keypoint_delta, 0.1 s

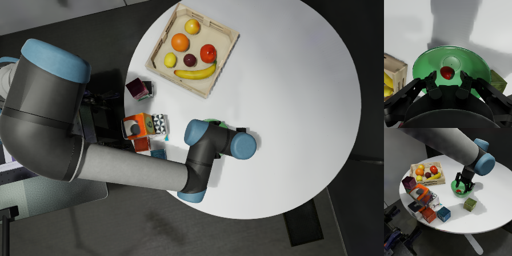R 71 938 40, -26 96 12, 0 13 -99, 65. Camera 990, 0 100 8, 100 0 0

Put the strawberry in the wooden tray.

R494520504498498500498498500
